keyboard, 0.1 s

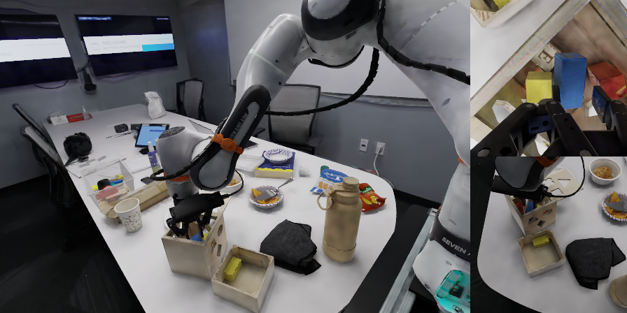R -175 508 537, 0 100 0, -88 0 -47, 39. Camera 603, -4 42 91, 100 10 0

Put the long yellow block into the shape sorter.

> d2 r21 s1 q1 x1
